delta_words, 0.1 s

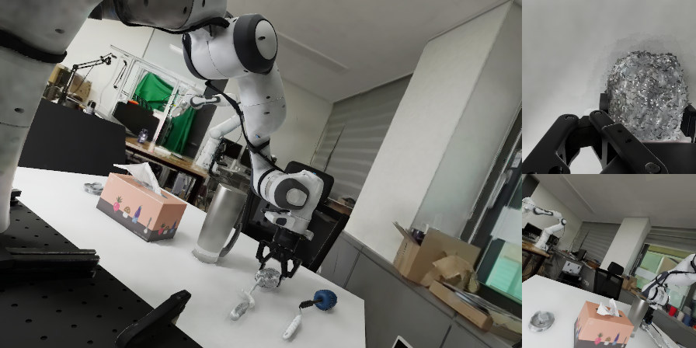R 165 318 837, 0 100 1, 91 0 -41, 59. Camera 341, 2 4 100, 92 -40 0

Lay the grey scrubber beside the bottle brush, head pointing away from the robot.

R right 1 down 4 away 1 tipaway 0 close 39
